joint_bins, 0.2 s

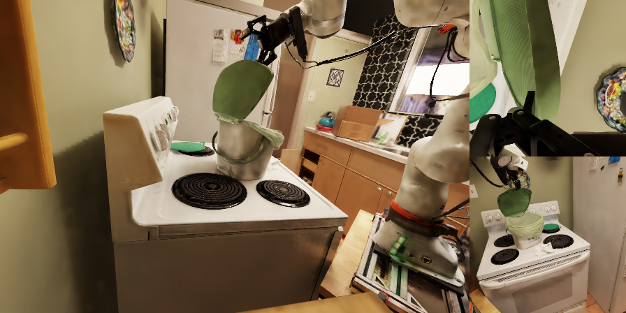R joints 9 -15 5 -109 45 129 12, 577 258 444, 41 65 -63, 11 65 75, 88. Camera 100 811 305, 61 -73 -30, -73 -67 13

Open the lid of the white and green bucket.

131 136 135 139 122 132 140 255
